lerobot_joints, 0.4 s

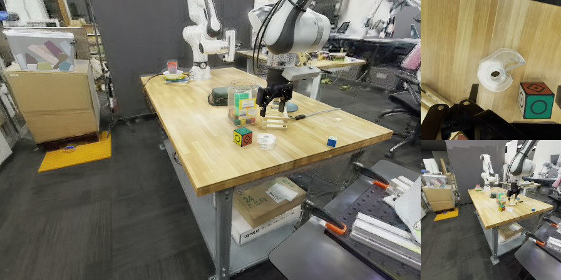R joints 2 10 -8 -140 9 150 -10, 487 -43 137, 0 5 -100, 9 100 5, 88. Camera 24 560 453, 71 -50 -50, -59 -81 -2
{"j1.pos": 2.5, "j2.pos": 10.5, "j3.pos": -8.2, "j4.pos": -139.6, "j5.pos": 8.6, "j6.pos": 150.0, "j7.pos": -9.9, "grip.pos": 100}

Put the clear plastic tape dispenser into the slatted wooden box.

{"j1.pos": 2.7, "j2.pos": 18.9, "j3.pos": -9.0, "j4.pos": -134.5, "j5.pos": 8.0, "j6.pos": 153.6, "j7.pos": -6.8, "grip.pos": 100}
